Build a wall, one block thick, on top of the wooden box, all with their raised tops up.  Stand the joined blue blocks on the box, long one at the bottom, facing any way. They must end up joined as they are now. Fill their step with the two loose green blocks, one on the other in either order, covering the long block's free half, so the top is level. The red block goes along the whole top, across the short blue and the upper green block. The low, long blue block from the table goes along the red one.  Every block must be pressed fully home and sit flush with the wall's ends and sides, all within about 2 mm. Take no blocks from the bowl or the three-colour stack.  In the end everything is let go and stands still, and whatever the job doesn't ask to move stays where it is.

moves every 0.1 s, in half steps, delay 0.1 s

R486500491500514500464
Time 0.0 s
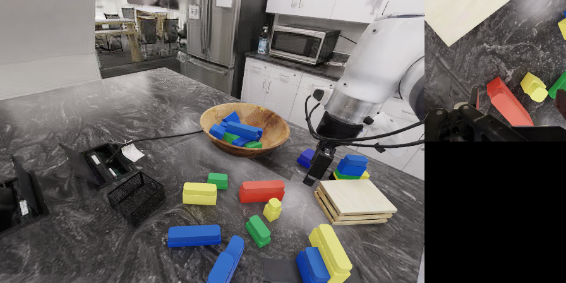C536 R571591343491600500448496415088e685491305

R471498479500526498464
R453498468500540498467
R438494462500548498477
R430494463498554498486
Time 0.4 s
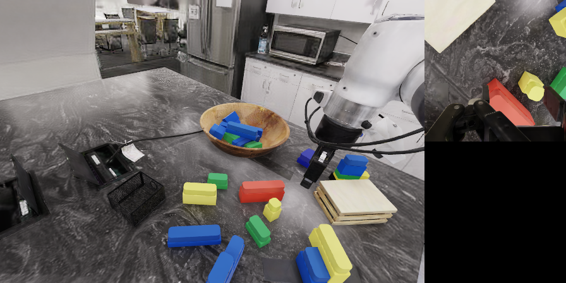C536 R567591339492600502436497423056e683490305

R427494465498556496495
R425494467496558496500
R425494467496558496500
R425492467496558496500
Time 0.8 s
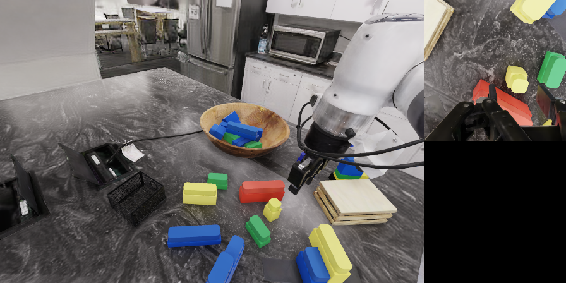C536 R559591332493600504418497443051e675489305

R427492467496556496500
R431492467496556494500
R433494469496556494500
R433496471498556492500
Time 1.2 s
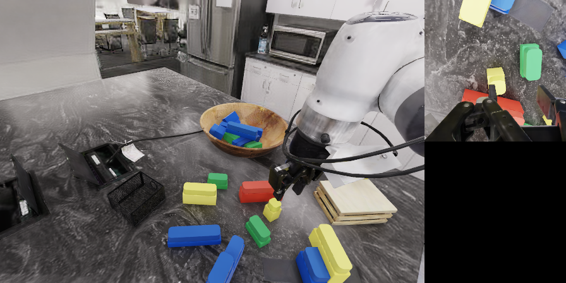C536 R550591326494600503407495465051e668488307

R433498471498556492500
R433502469498556492500
R433504469496556494500
R433506469496556494500
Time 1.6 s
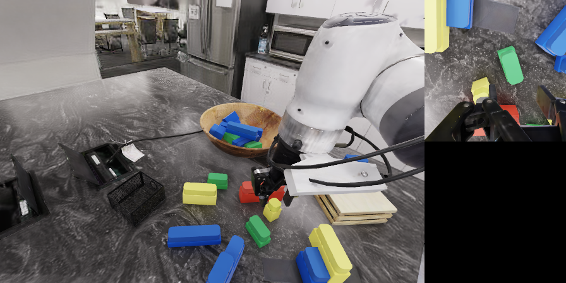C536 R541592320496600503400496495051e658488311

R435508471496556494500
R437510471496556494500
R441510472496552494500
R451506480496542494500
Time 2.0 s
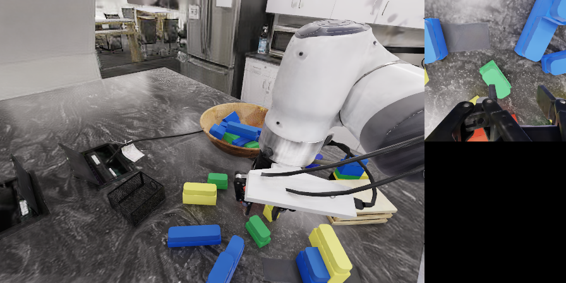C536 R534594315497600502402497518051e650489315

R457504484498534494500
R463502487498530494500
R467502487498526496500
R471500487498522496500
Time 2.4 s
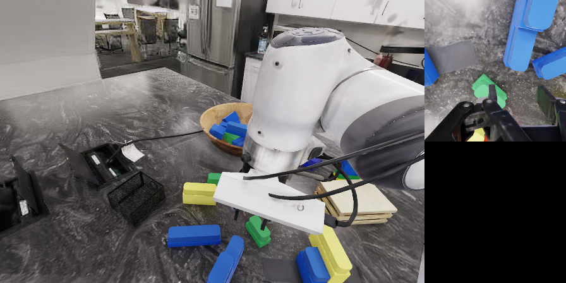C536 R528596312498600500407498536051e643491319

R478500489500518496500
R478498489500518496500
R480498489500518496500
R480498489500518496500
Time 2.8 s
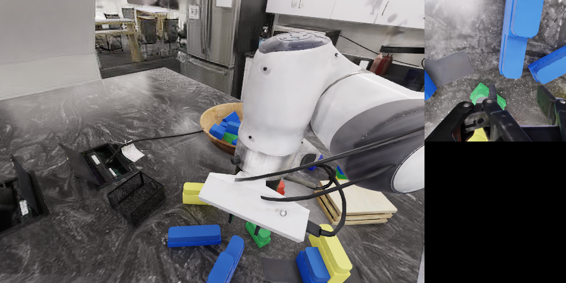C536 R525597310499600500410499544051e640492320

R484496493500512496500
R488494496502508496500
R492494498502504496500
R494492500
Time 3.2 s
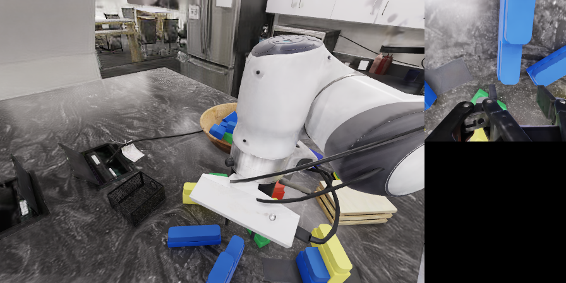C536 R524598309499600499412499547051e638492321

R496492500
R496492500
R496492500
R496496498
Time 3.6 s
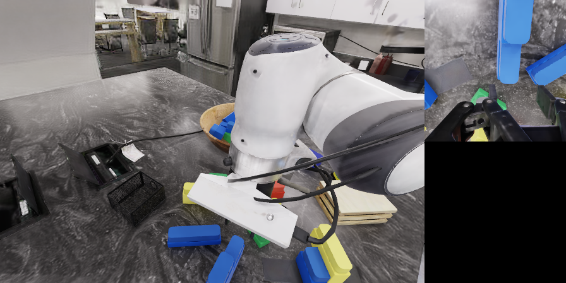C536 R524597309500600500412500548051e637492321

hold
hold
hold
hold
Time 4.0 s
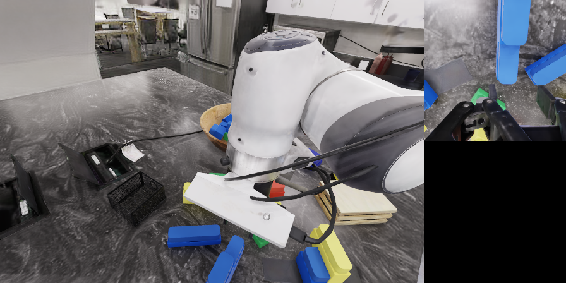C536 R523597309501600500413500549051e637493322

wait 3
R500486494500500500492
R499472486500500500492
R499486484500500500495
R499504484
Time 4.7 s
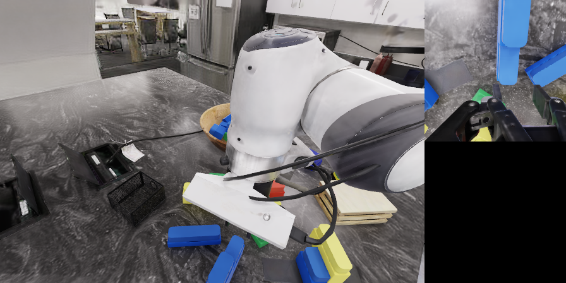C536 R523595308501600500412501548043e636493322

R502526490
R502542496
R502552500
R500558500
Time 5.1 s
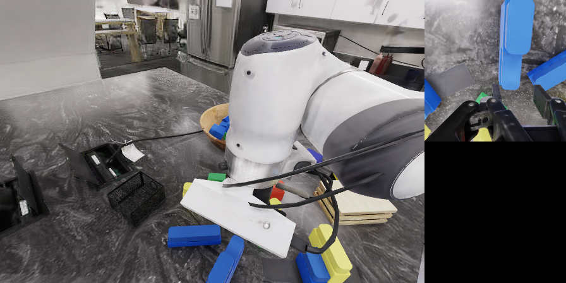C536 R523597306502600500412501548044e635493322

R500560500
R500560500
R500560502
R500558502
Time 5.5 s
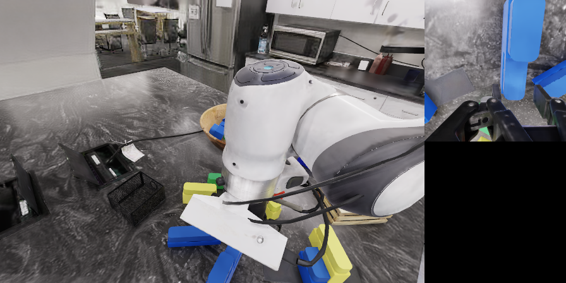C536 R523605306503600500412502548044e632495324

R500556504
R500552504
R500542504
R500536504
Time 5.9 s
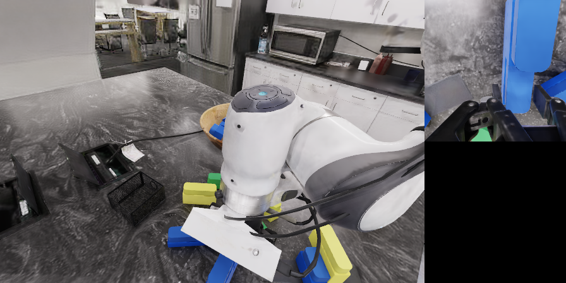C536 R523612306503600500412503548044e629497325

R500530504
R500528504
R500528504
R502528504
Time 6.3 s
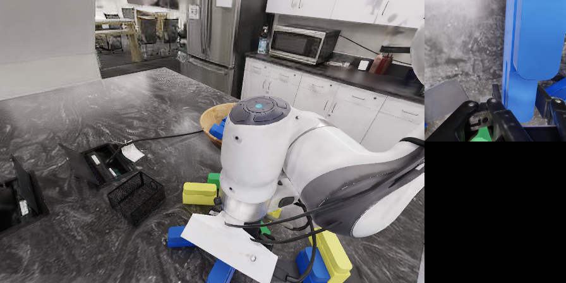C536 R523615306503600500412503548044e627497326

R502528504
R502522504
R502516504
R502510506
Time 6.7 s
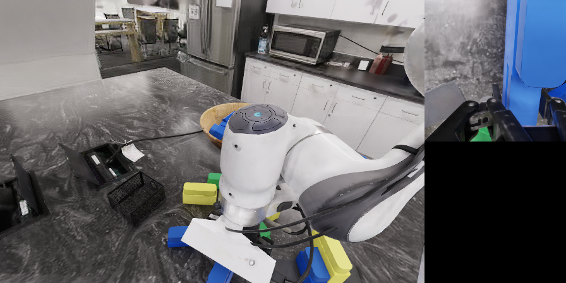C536 R523618306503600500412503548044e626498327

R502508506
R502506506
R504502504
R504498504
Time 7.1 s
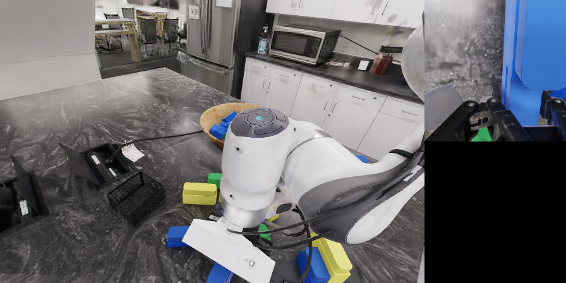C536 R522620306501600499413501549044e626498327

R504494502
R504492502
R502492502502500502460
R502496502500500500460
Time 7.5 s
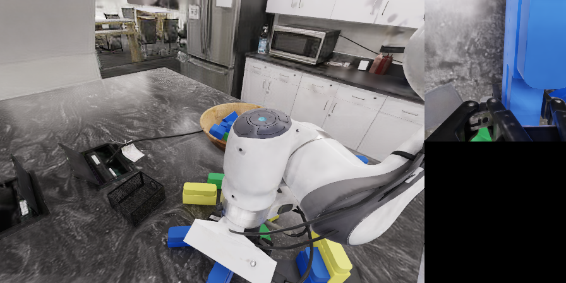C536 R523619306500600500413501548042e626498326

R502498500500500500460
R500502500500500500467
R500502500498500500468
R500502498498500500468
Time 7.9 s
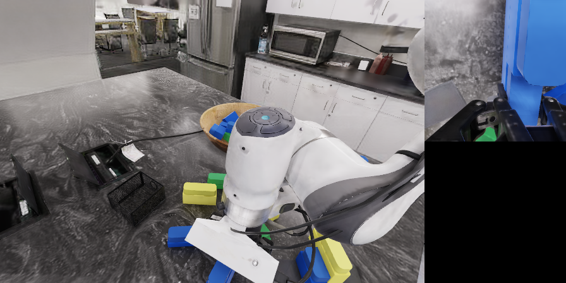C536 R523619307500600500412500548032e627497326

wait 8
R500478500500494500490
R500454500500488500490
R500422500500472500490
R500396502502458498490
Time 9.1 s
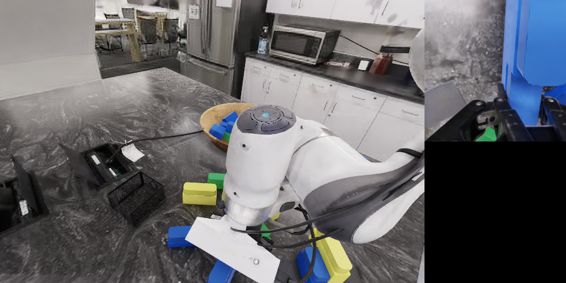C536 R523617306499600499411500546032e628497325

R504378504502448498490
R502372502502444496490
R508372506502442496490
R514378507502442496490
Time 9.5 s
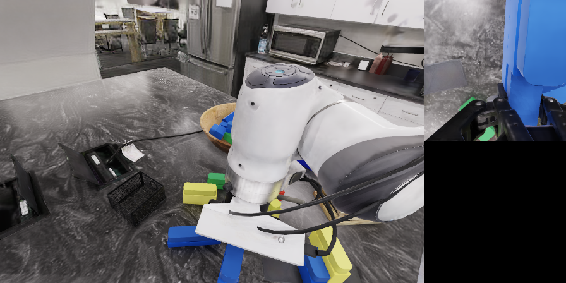C536 R522600306498600500402498521032e636493322

R533390515502442496490
R549400522502442496490
R569424529502444496490
R586442537502444496490
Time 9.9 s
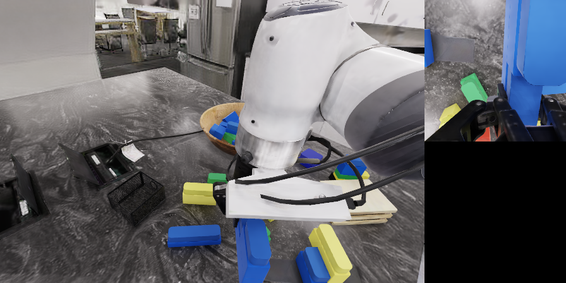C536 R526588308498600499400498496032e643491318

R598468542504446496490
R606482546504446496490
R610488548504448496490
R612490547504448498490
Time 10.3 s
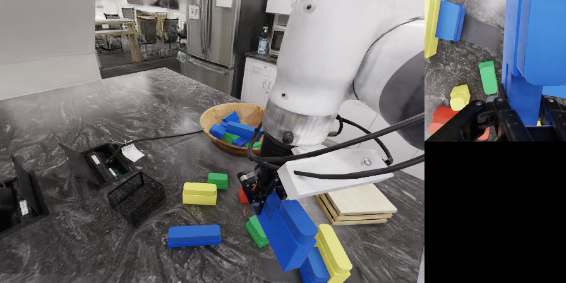C536 R538583313499600498406498467032e656488311

R610490546504448498490
R610488542504446498490
R610488536504446498490
R609488534504446498490
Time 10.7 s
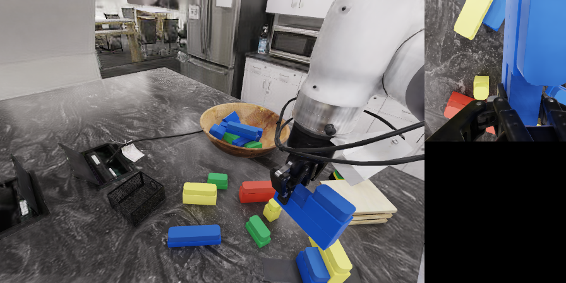C536 R552583320499600499417499444032e669489306

R607490534502446498490
R607490534502446498490
R605490534502446498490
R605490532502446498490
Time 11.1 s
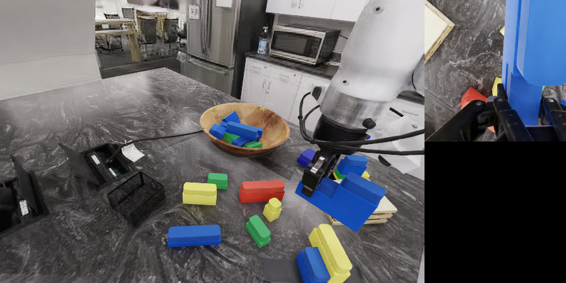C536 R564583326499600499432499427032e680490302

R603492532502446498490
R603494532502446498490
R601504534504446498490
R602514538504446498490
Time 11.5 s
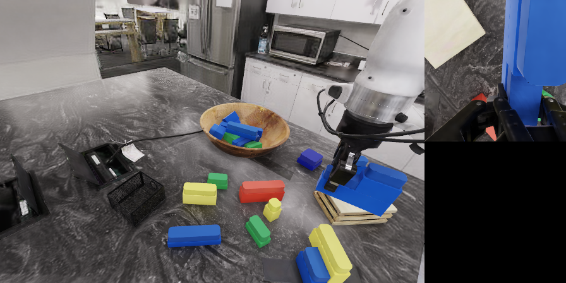C536 R578583331498600497455497411032e693495300

R598530538506444498490
R592540536506444498490
R579548533506448498490
R563548527508454498490
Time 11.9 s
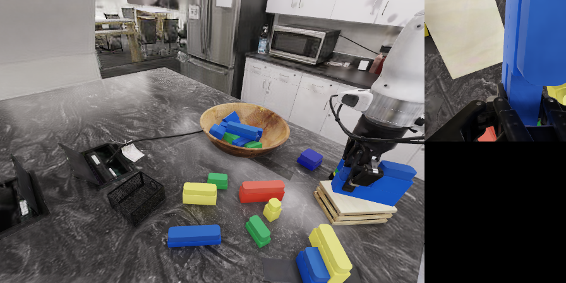C536 R591590335499600497479496402032e703499300

R545542526508460500490
R533536523508466500490
R525526521508470500490
R519520521506476500490
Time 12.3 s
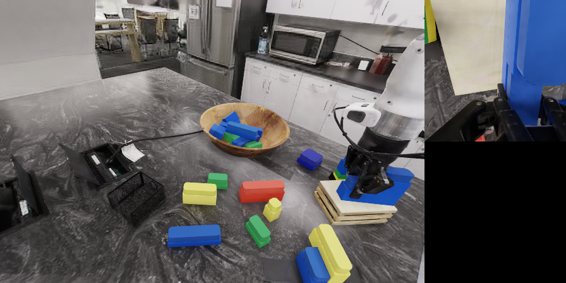C536 R597597337500600497496497400032e708501300

R515514519506480500490
R513510519506482500490
R511508520508484500490
R511506520508484500490
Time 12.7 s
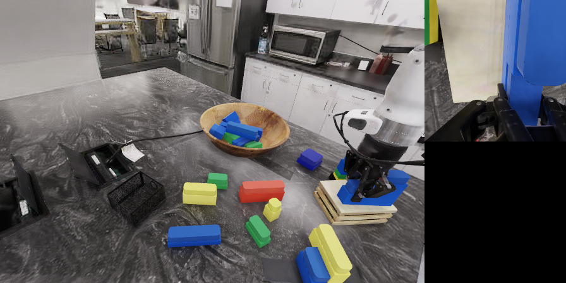C536 R599601337499600497503497400032e709502301

R511506520508484500490
R507502518506486500490
R505498516506490500490
R503492516506492498490
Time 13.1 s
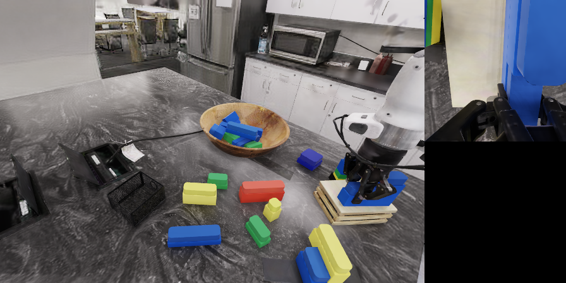C536 R600603338499600497508497400032e710503301

R501490516506494498490
R499490516508494498490
R499490516506496498490
R498490512506496500490
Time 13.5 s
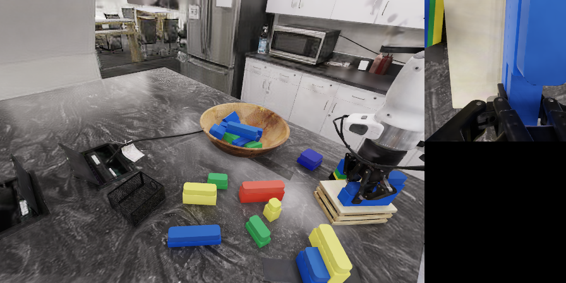C536 R601603339500600498510499400032e710503302

R496490508
R496490506
R496492502
R498496500
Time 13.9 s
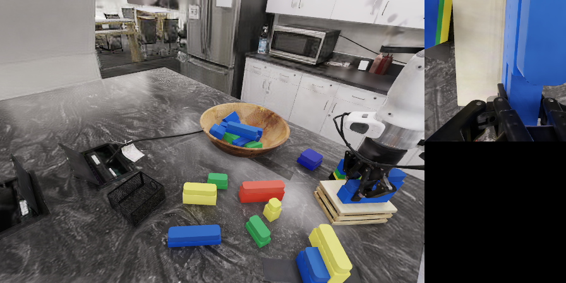C536 R600602340499600500511500401032e711503302

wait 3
R502506500
R502512500
R504518498
R502524498
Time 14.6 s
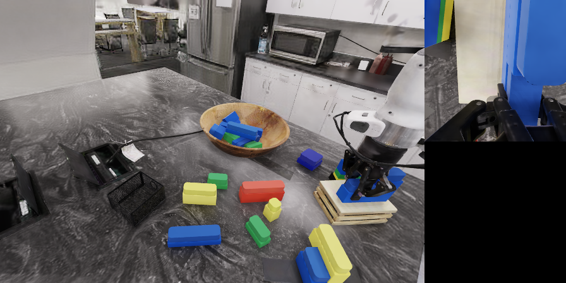C536 R600602340499600500511500401032e710503302

R502528500
R502526500
R500522500
R500518500
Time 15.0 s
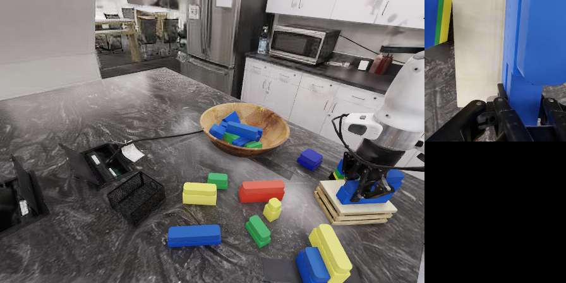C536 R601603340500600500511500401032e709502302

R500514500
R500514500
R500514500
R500512500
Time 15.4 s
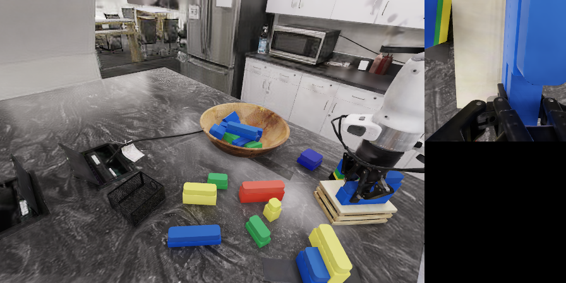C536 R601604340500600500511500401032e709502302

R500508500
R502508500
R502508500
R502508500
R502508500
R502508500
R502508500
R502508500
R502508500
R502508500
R502508500500502498520
R502508500500502498520
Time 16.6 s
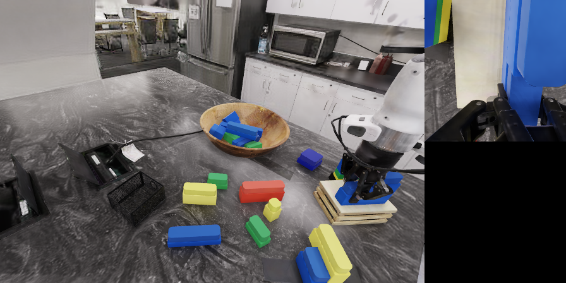C536 R600604340500600500511500401032e709502302

R502508500500502498520
R502504500500502498513
R500496500500502500505
R498492500
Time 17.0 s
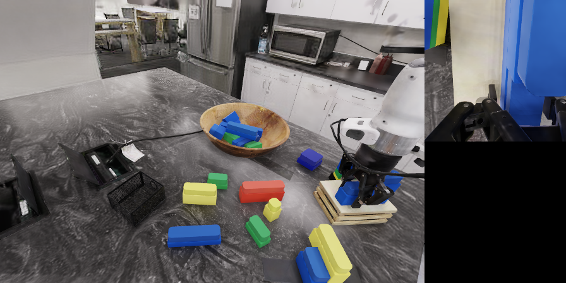C536 R601606340500600500511500401052e708501303

R496490500
R496490500
R498490500
R498492500
R500494500
R500496500
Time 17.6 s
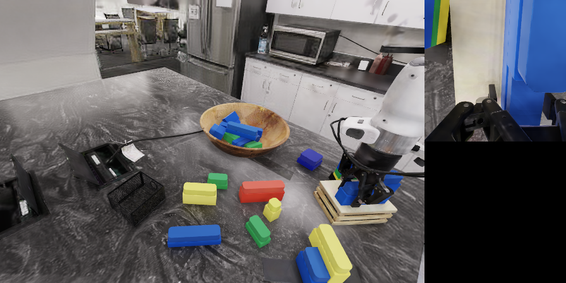C536 R600606340500600500510500401052e709502302

R502474498
R502452498
R498422496498510498500
R494400494498520498500
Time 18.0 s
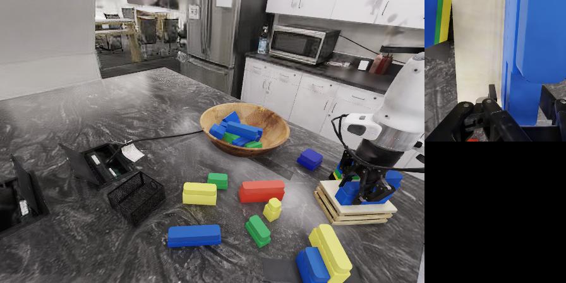C536 R600602340499600500509500400052e710502302

R471410487500532498500
R451430478500538498500
R433464471498540496500
R423492469496542494500
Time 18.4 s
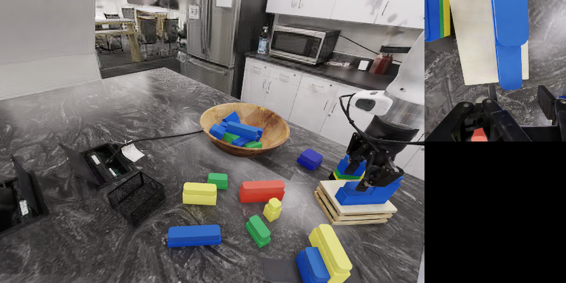C536 R594588338497600502492501400052e709502301

R417514471496542492500
R407526474496542494500
R403532474496542494500
R403534474496544494500
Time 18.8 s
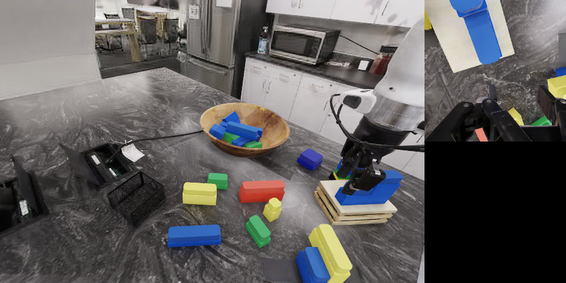C536 R585588333498600502474501404052e700498301

R403536472496544496500
R403538472496544496500
R403540472496542496500
R403540472494542496500
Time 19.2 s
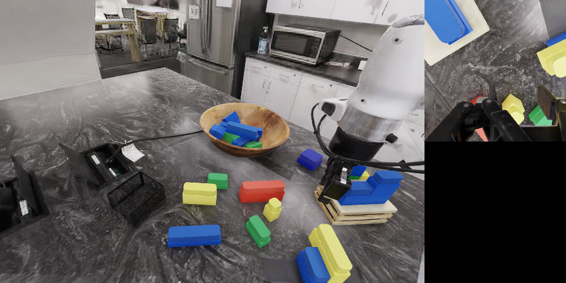C536 R571592329499600502451501413052e685491303

R403540470494542498500
R403540470494544498500
R403542468494544498500
R403542470496544496500
